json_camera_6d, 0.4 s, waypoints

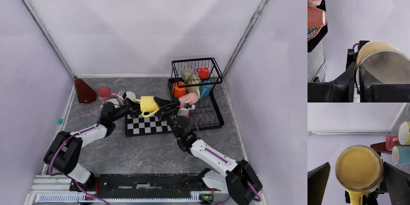R 16 4 818, -38 -79 49, 0 53 85, 87. L -46 23 861, 87 -42 25, -4 -58 -81, 6. Camera 981, 0 -53 -85
{"right": {"position": [0.016, 0.004, 0.818], "rotation": [0.926, -0.320, 0.201, -0.002, 0.529, 0.849], "gripper": 0.087}, "left": {"position": [-0.046, 0.023, 0.861], "rotation": [-0.485, -0.699, 0.526, -0.042, -0.582, -0.812], "gripper": 0.006}}

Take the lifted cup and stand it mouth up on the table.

{"right": {"position": [0.030, 0.040, 0.819], "rotation": [0.925, -0.328, 0.193, 0.022, 0.552, 0.834], "gripper": 0.087}, "left": {"position": [-0.047, 0.024, 0.860], "rotation": [-0.484, -0.722, 0.494, -0.030, -0.550, -0.834], "gripper": 0.000}}
